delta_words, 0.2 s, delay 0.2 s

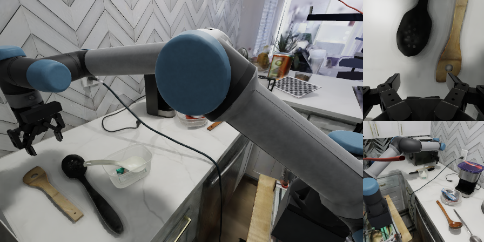R -436 382 457, -1 100 0, -43 0 -90, 75. Camera 472, 2 52 86, 100 -3 0

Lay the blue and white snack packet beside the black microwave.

R right 118 up 67 away 99 ccw 16 open 1
